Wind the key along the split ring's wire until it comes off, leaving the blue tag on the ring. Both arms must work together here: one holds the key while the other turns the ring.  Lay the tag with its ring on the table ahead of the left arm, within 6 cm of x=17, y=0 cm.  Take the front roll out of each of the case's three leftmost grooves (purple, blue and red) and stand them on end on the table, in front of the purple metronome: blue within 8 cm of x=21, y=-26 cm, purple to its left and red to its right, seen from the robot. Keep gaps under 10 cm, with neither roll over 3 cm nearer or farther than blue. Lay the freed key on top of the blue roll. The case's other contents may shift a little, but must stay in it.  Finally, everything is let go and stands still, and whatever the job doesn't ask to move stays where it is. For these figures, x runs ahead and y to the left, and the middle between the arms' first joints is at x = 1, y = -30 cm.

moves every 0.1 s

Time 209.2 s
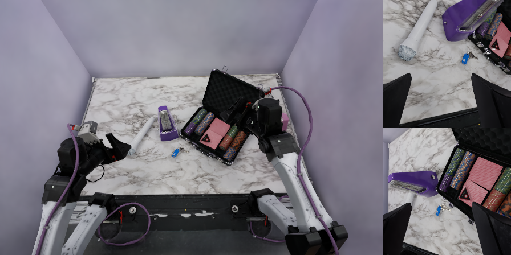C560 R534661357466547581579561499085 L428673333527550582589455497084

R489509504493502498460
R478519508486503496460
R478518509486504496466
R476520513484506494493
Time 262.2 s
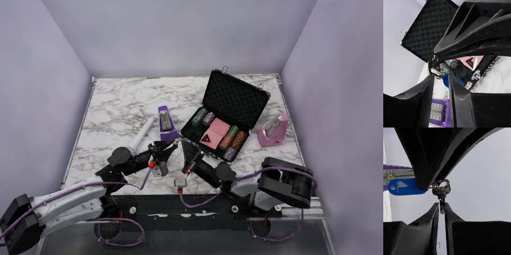C560 R487670334419478554513403480007 L483670333591503542527571435019

L500501500477500491490
L500501499473500489490
L500500499471501487490
L500500499470501487490
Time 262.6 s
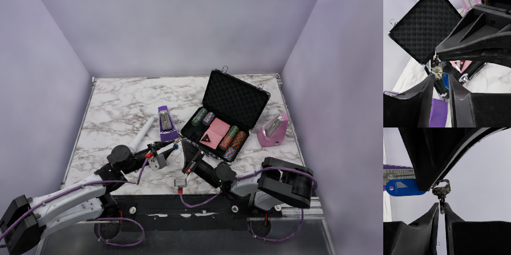C560 R487670334419478554513403480007 L483670333591503542534552422019

L500500499470501486490
L501501499469501487490
L501501498469502486490
L501500499469502486490
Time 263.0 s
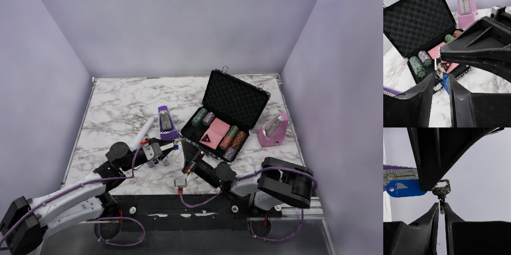C560 R487670334419478554513403480007 L483670334591503542540526412019

L501500499469502486490
L501500499470502486490
L501500499470501486490
L501500499470501486490
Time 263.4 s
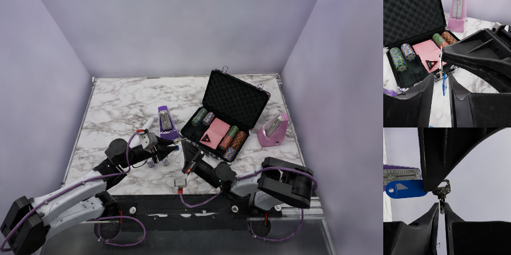C560 R487670334419478554513403480007 L483671334591503541541497409019

L501499499470501486490
L501499499470502486490
L501499498471502486490
L501499498471502486490
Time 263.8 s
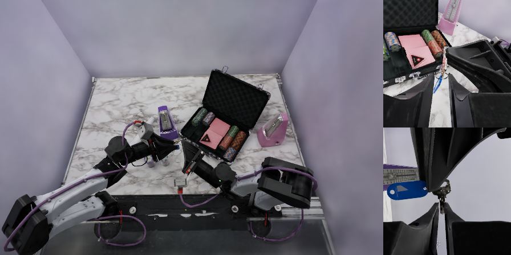C560 R487670334419478554513403480007 L483671335591503541540468414019

L501499498471502486490
L501499497471502486490
L501500497474502487490
L500499497477502488490
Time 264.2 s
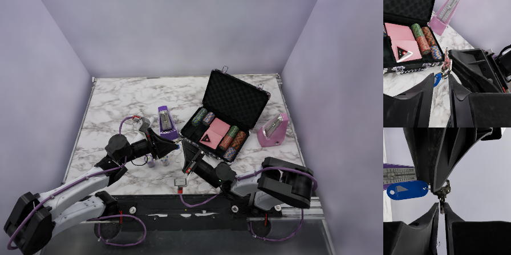C560 R487670335419478555513403480007 L483671336591503542536443426019

L500500496482502491490
L500500496486503493490
L500501496492503495490
L500502496495503497490
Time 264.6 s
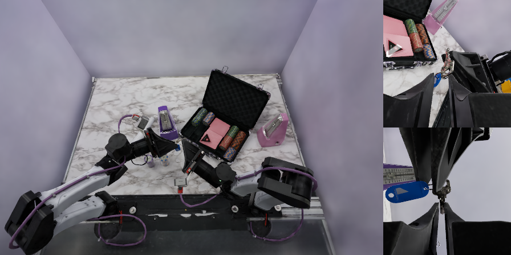C560 R487669335419477555513403480007 L483671336591503542532432434019

L500502497497503498490
L500502497499503498490
L500502497499503498490
L500502496
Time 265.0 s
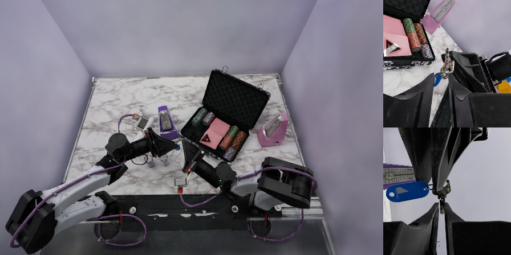C560 R487669335420477555514403479007 L483671336591502541530431435019

L499502496
L499503497
L499504498
L499504499
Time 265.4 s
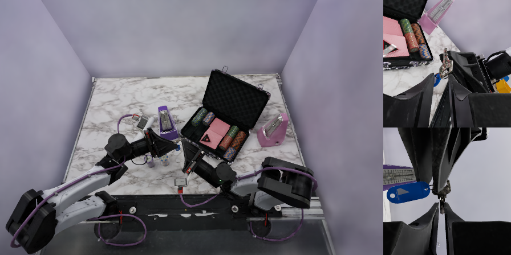C560 R487669334419477554514403479007 L483670335592500540529431434019

L499504499
L499504499
L500504499
L500503499
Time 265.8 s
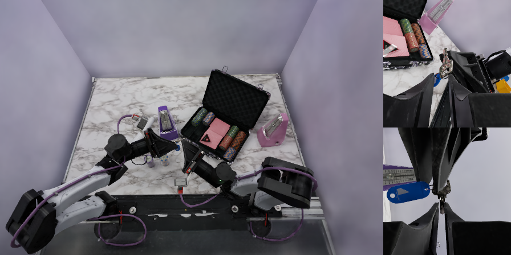C560 R487669334419477554513403480007 L483671335592500540529430434019

L500503499
L500503499
L500503500
L500502500
L500502500
L500502500
hold
L500501499501500502525
L501500499503500502525
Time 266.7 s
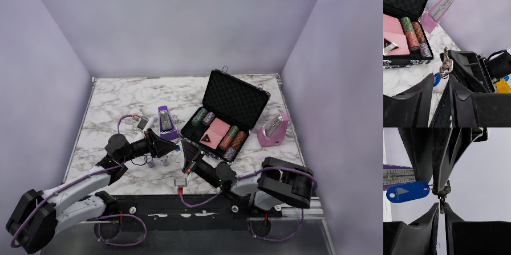C560 R487670334419478554513403480007 L483672335592502539529430435031

L501500499521500510522
L501494501541499515500
L500490503557499521500
L499488507566498523500
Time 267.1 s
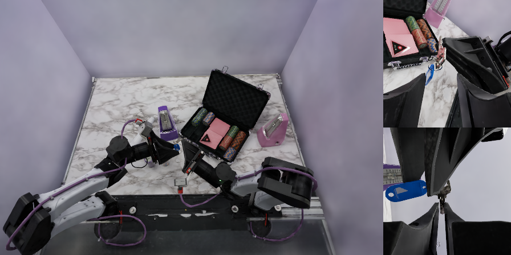C560 R487670335419478554513403480007 L483674331593505536534455417043

L497489512570497524500
L497490514571496525500
L497490514572495526500
L496491513572495526500
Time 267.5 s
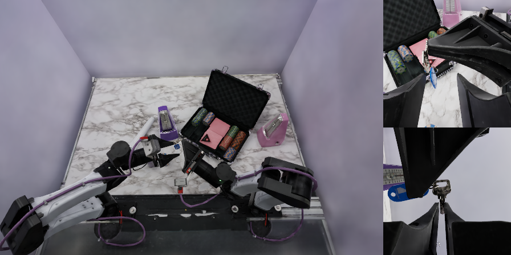C560 R487669335419477554513403480007 L484673330593506535534519408043

L495490513562495521500
L495488514551494516500
L496486514538494510500
L497483511529495506500
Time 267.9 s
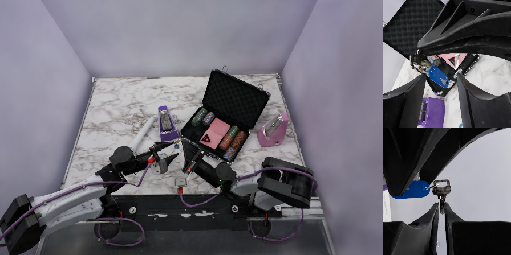C560 R487669335419477554513403480007 L484675331592509537524561425043

L498482510520495502500
L498482509514495499500
L498483508510496497500
L498483507508496496500
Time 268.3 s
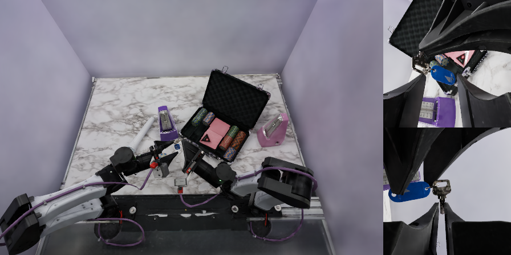C560 R487669335419477554513403480007 L484675331592509538522569431043

L498484506506496496500
L499484506506496495500
L499484506505497495500
L500486504504498496500
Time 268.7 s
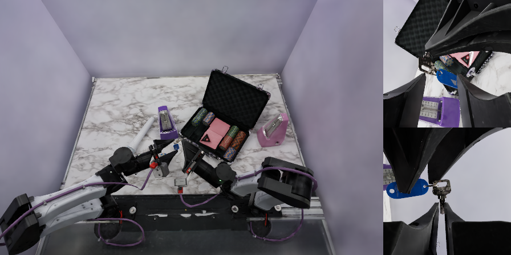C560 R487669335419477554513403480007 L484673333591506541525571434043

L500490502503499497500
L500494501
L500496501
hold
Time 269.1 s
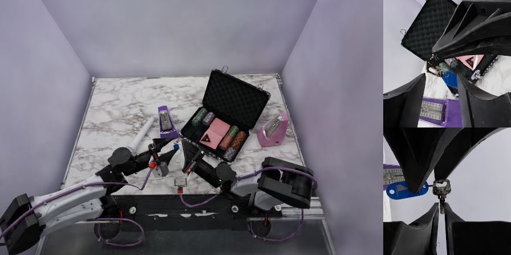C560 R487669335419477554513403480007 L483671333591503542527572436043

hold
hold
hold
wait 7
L501501499499500500465
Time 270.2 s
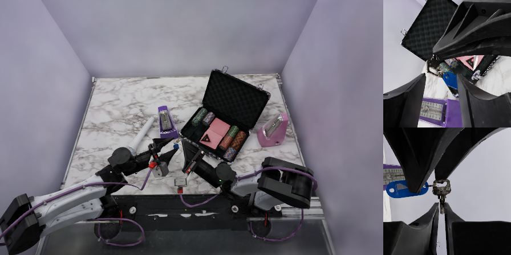C560 R487669335419477554513403480007 L483670333591503542527572436039

L501501499500500500465
L500500500500500500474
L500500500500500500490
L500501500500500500490
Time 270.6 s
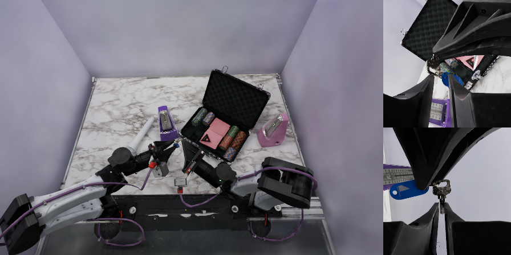C560 R487669335419477554513403480007 L483670333591503542527572436019

L500500500500500500490
L500500501492500497490
L500500501484500494490
L500499500477500491490
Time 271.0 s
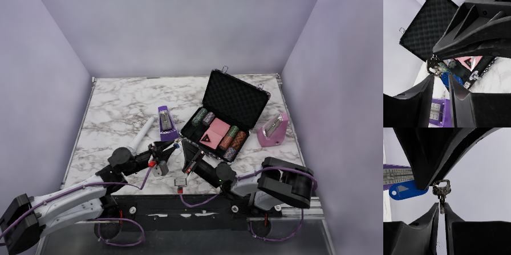C560 R487670335419478554513403480007 L483671333591503542529568432019

L501498499473501488490
L501498500470501488490
L500498500469501487490
L501498500469501487490
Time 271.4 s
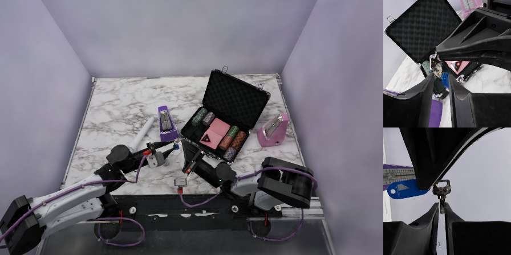C560 R487670334419478554513403480007 L483670333591502542536546419019

L501499500468501487490
L501499501468501487490
L501499501468501487490
L501499500469501487490
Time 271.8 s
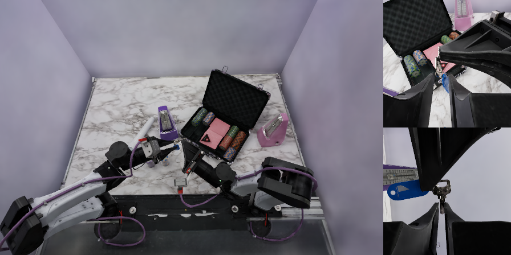C560 R487670334419478554513403480007 L483670334591502541540518410019

L501499500469501487490
L501499500469501487490
L501498501469501487490
L501498501469501487490
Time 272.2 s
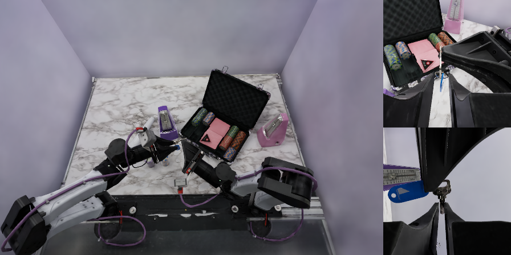C560 R487670334419478554513403480007 L483671334591502541541489409019

L501498501469501487490
R501498500 L501498501469501487490
R501498500 L501497500469501487490
R501498500 L500497500470501487490
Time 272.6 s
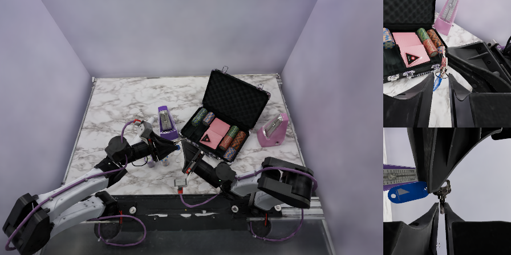C560 R487670334419478554513403480007 L483671335591502540538460417019

L500497500470501487490
L500497501473501488490
L500498501476501489490
L500498500482501491490
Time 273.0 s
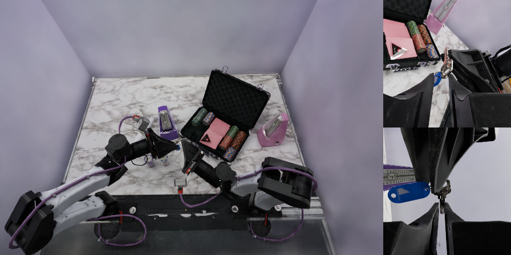C560 R487670334419478554513403480007 L483671335591502540533437429019

L500498500486501493490
L500498500491501495490
L499499500494501497490
L499500500497501499490
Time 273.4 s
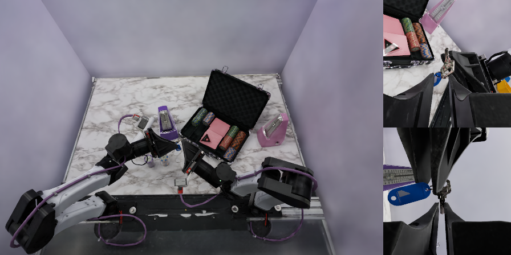C560 R487669334419477554514403479007 L483671335591501540530430435019

hold
hold
hold
hold
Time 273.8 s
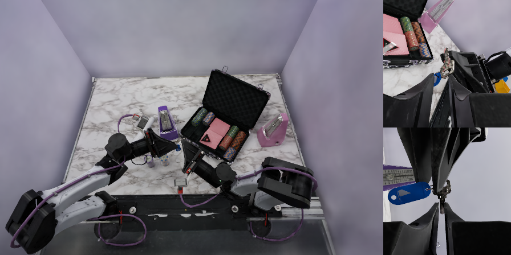C560 R487669334419477554514403479007 L483671335592501540529429436019

L500501500501500501525
L501501500503500501525
L501501500521500509522
R499502500 L501501500539499517500
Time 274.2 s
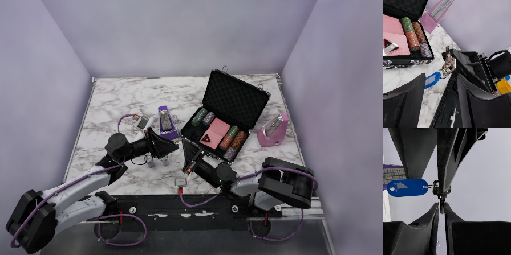C560 R487669334420477555514403479007 L483671335592502539531434431043

R499503500 L501500499555499524500
R499503500 L500497500563499527500
R499503500 L498497503567498528500
R499503500 L497499507568496529500
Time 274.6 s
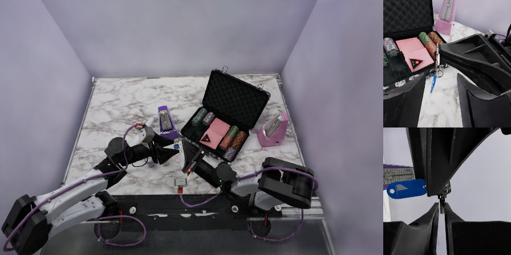C560 R487669334420477555514403479007 L484670333593501537537487408043

R499503500 L497501508569496530500
R499503500 L496502507569495530500
R499503500 L495504507558495526500
R499503500 L495507505547495522500
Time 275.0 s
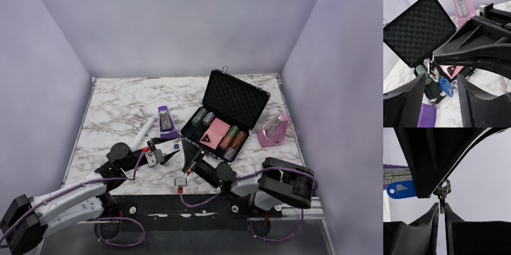C560 R487669334420477555514403479007 L485669332593502537532549419043

R499503500 L495506505533495516500
R499503500 L495505504524495512500
R499503500 L495504502515496507500
R499503500 L496504501509497505500
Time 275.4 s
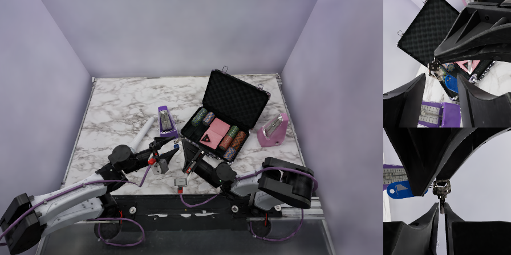C560 R487669334420477555514403479007 L484669333592503540527569432043

R499502500 L496505500505497503500
L497504499504498502500
L497504499502498502500
L497504498
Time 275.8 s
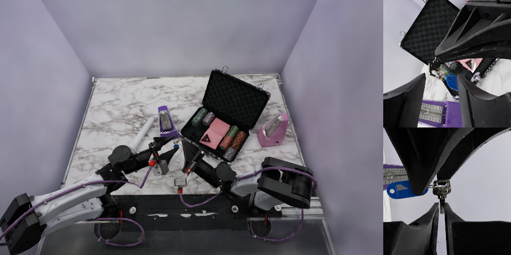C560 R487669334419477555514403480007 L484669333591503540526571435043

L498503499
L498504499
L499506500
L500505500
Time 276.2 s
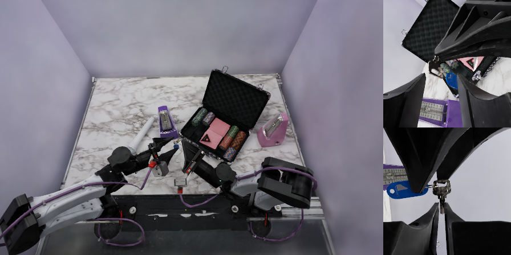C560 R487669334419477555514403480007 L484670333591503542527572436043

L500503500
hold
hold
hold
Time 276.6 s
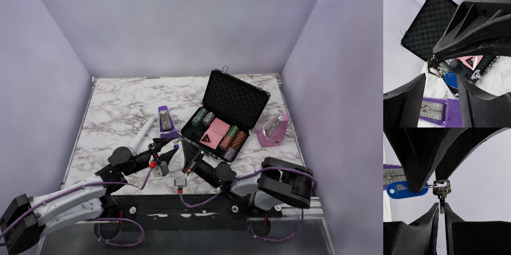C560 R487670334419478555513403480007 L483670333591504542526572436043

L501499500500500499465
L501499500500500499465
L501499500500500499474
L501499500500500499490
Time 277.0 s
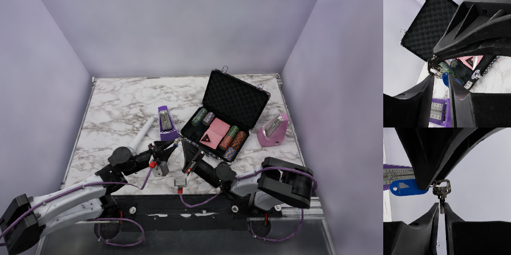C560 R487670334419478555513403480007 L483670333591504542526572436019

L501499500500500499490
L500499500500500499490
L499499499493500496490
L497499498486500493490
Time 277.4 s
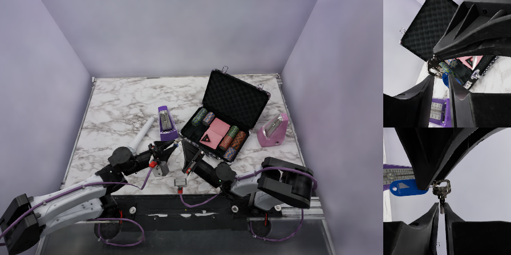C560 R487670334419478555513403480007 L483671333591504542527570434019

L496500499480500490490
L497499498476501489490
L497499498474501488490
R501498500 L498499499472501488490
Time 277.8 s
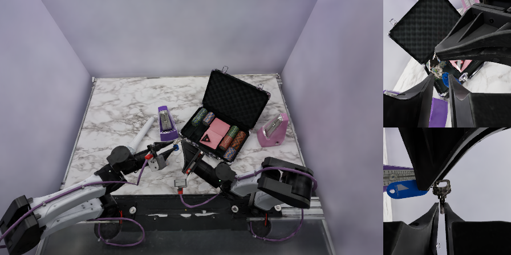C560 R487670334418479554512403480007 L483671333591503542534553422019

R502497500 L498497499472501488490
R502496500 L498496500471501487490
R503495501 L499495500471501488490
R503495501500502503494 L499495501471500488490
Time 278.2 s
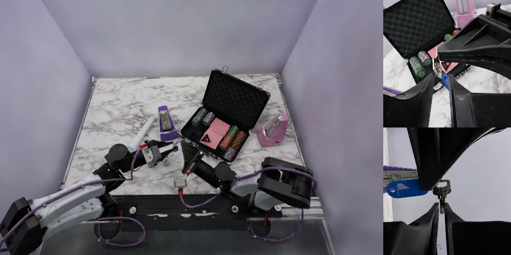C560 R486671334418480553511403480007 L482671333591502541538529412019

R504495502500502502494 L499496501471500488490
R504495502500502502494 L499496501471500488490
R504495502500502502494 L499496501471501488490
R504495502500502502494 L499496502471501488490
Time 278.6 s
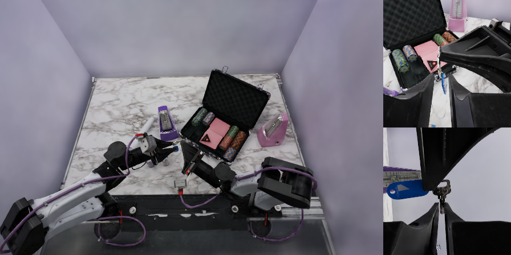C560 R486671334417480553512403480007 L482671333591502540540502409019

R504495502500502502494 L499496502471501489490
R504496502500502502494 L498496501471500489490
R503496502 L498496501471500489490
R503496502 L498497501471500489490
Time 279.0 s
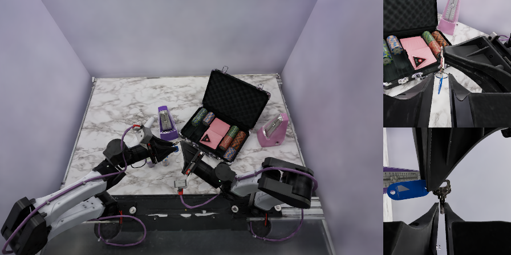C560 R486670333417479553512403480007 L482671333592501540539475412019

R503497502 L499498502471500489490
R503497502 L499498502471501489490
R502498502 L499498501470501489490
R502498501 L499499500470502489490
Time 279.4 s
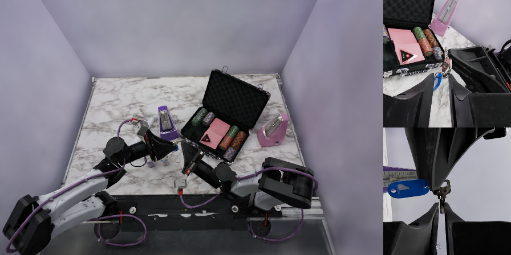C560 R486670334418479553512403480007 L481671334591500541536449422019

R501498501 L499499499470502489490
R501499501 L500499498471502489490
L499500498474502490490
L499500499476502491490
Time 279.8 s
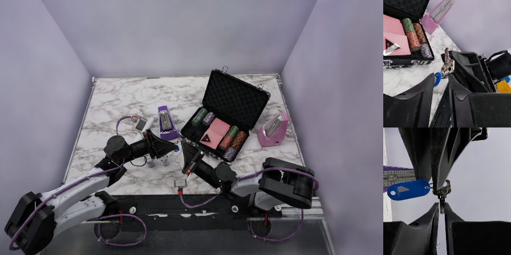C560 R487670334418478554513403480007 L482671334591500541529428436019

L498501499481502493490
L498501499485501495490
L497501499490501497490
L497502500494501498490
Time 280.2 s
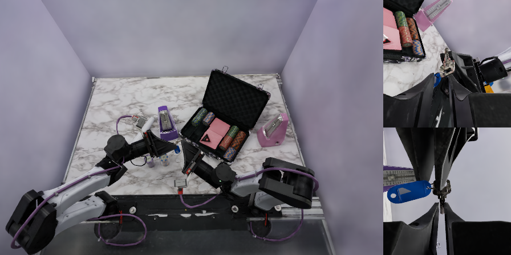C560 R487669334419478554513403480007 L482671334591500540524420446019

L497502500496501499490
L497503500
L496503500
L497503500
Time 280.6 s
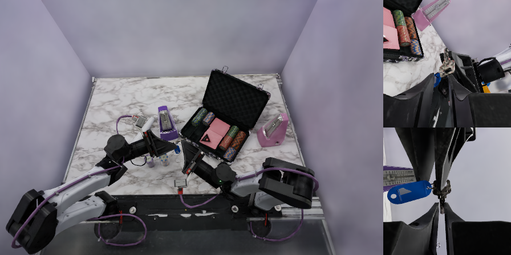C560 R487669334419477554514403480007 L482671334592500540523418447019

L497504500
L497504500
L498503501501500502528
L499503500503500503528
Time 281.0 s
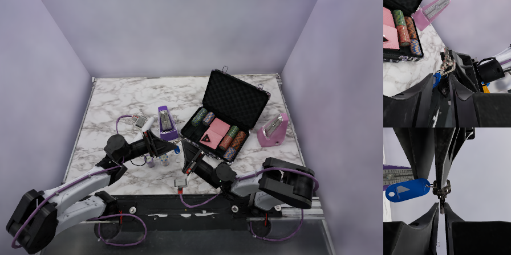C560 R488669335420476556515403480007 L482671334592500540523418447033

R498502499 L499503500524500512524
R493506495500496497494 L499502500545500521500
R490508494500495496494 L499500500563500528500
R491508494500495496494 L499497501573500532500
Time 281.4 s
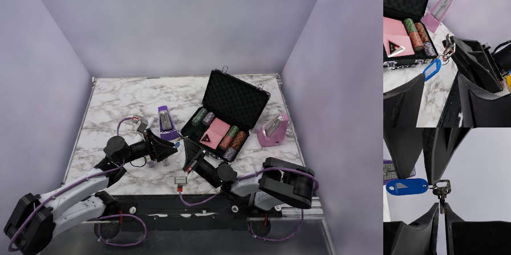C560 R489667335422475558516404479007 L482672333592501538533445423046

R492508495500495496494 L499497505578498534500
R493508496500496496494 L498497508580497535500
R494508497499497496494 L497497510581496535500
R496507499499499496494 L495498511582496535500
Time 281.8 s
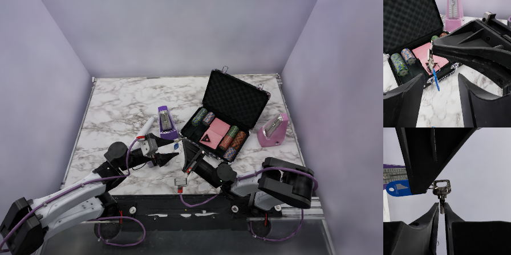C560 R488668334420476555515403479007 L483670331593502537536520409046

R498506500 L496499510568495530500
R499503500 L497500510554495524500
L498496509539496517500
L498494508528496511500
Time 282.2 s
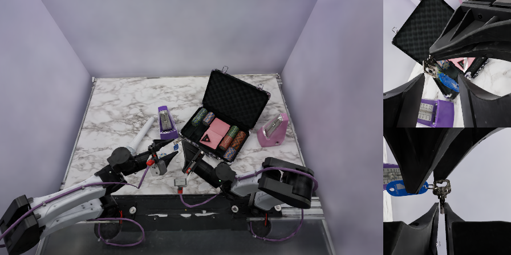C560 R487670335419479555512403480007 L483671332592504539527567431046

R501498500 L498495506518497507500
R501497500 L499496504511498504500
R501497500 L499495503507499502500
R501497500 L500496502504499501500
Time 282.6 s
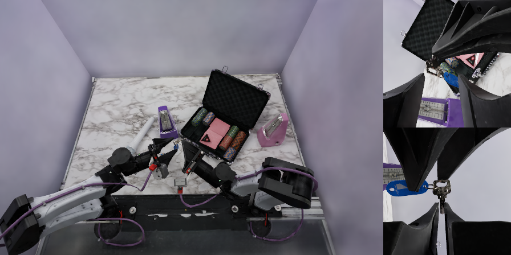C560 R487670335419479555512403480007 L483671333591504541524575438046

R501497499 L500496501503499500500
R500497499 L501496501
R500497499 L500497501
R500497499 L500497501
